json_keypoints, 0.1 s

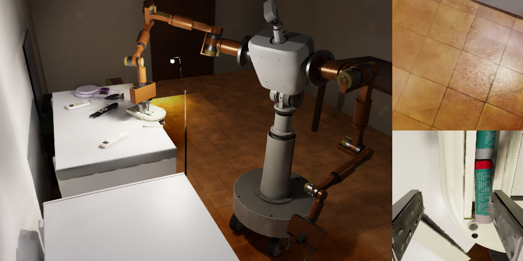R 588 -560 69, 0 0 -100, -99 -14 0, 40. L 528 457 -315, 49 -1 -87, 0 -100 1, 84. Base. Head -53 46. Camera 1599 945 850, -61 -65 -45, -73 69 0
{"right": {"points": [588.3, -559.3, 188.8, 617.9, -555.4, 68.8, 558.9, -563.9, 68.8]}, "left": {"points": [469.3, 458.2, -210.2, 527.9, 405.2, -314.5, 528.1, 509.2, -315.3]}, "base": [0.0, 0.0, 0.000], "head": [-0.927, 0.798]}

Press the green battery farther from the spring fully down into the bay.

{"right": {"points": [592.8, -562.0, 189.6, 622.4, -558.4, 69.6, 563.2, -566.5, 69.6]}, "head": [-0.926, 0.798]}
